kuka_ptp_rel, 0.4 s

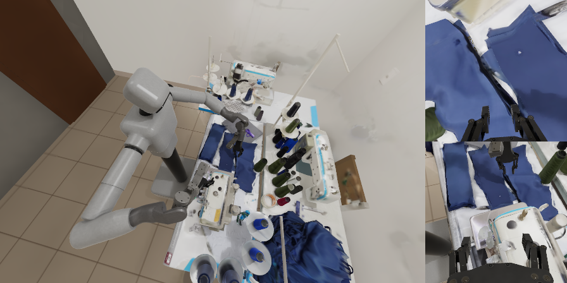R joints -23 92 28 -118 58 31 57, 347 -193 355, 20 71 -68, 96 -27 0, 72. L joints -55 32 63 -64 7 -10 -69, 510 109 81, 4 -49 -87, -84 45 -29, 31. Camera 434 -430 1129, -11 50 -86, 98 22 0

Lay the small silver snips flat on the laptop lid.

R: GRIP(72.0)
L: PTP_REL {A1 -8.71, A2 -7.95, A3 20.50, A4 -10.72, A5 9.91, A6 -10.73, A7 -1.59}
L: GRIP(29.8)
